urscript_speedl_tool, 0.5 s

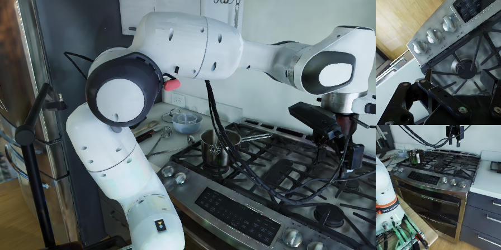R 369 380 575, 8 100 0, -19 1 98, 82. Camera 645, 0 41 91, 100 0 0

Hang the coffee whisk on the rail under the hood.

speedl(in_tool([0.043, 0.125, 0.009, -0.03, 0.06, 0.47]), a=5)
rq_move(32)
